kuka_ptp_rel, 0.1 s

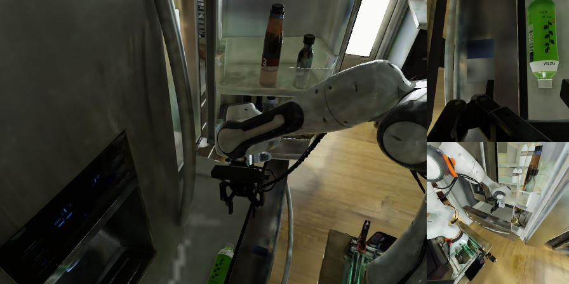R joints -51 12 29 -126 14 113 58, 428 -100 258, -26 43 -87, 97 9 -24, 74. Camera 272 430 1066, 32 -66 -68, -90 -44 0

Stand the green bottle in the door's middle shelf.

PTP_REL {A1 0.11, A2 0.02, A3 0.00, A4 0.08, A5 -0.04, A6 0.06, A7 0.07}
GRIP(74.1)
